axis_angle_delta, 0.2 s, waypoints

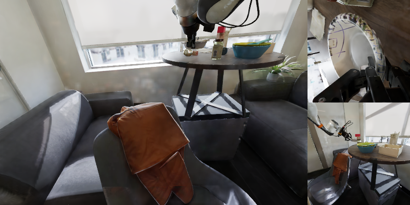R 698 -27 89, 42 -63 -65, -38 53 -76, 18. Camera 180 513 144, 77 -42 -47, -50 -86 -6

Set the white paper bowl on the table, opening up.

position: -0.3 -0.3 -3.0; rotation: 0.07 -0.88 0.46 2.1; gripper: 1.8
